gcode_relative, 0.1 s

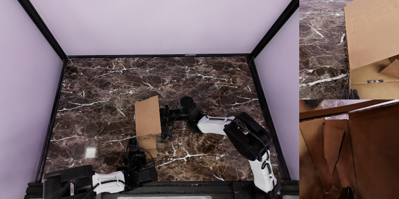R 320 56 95, -5 99 -14, 11 15 98, 2. L 207 126 39, 91 -3 -42, 0 -100 6, 2. Camera 40 58 908, 42 0 -91, -1 -100 -1

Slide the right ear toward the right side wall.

T1 G91 G1 X0.1 Y0.9 Z0.4 A-0.4 B0.8 C-0.4 S1.9
T2 G91 G1 X0.0 Y0.0 Z0.0 A0.0 B0.0 C0.0 S0.4
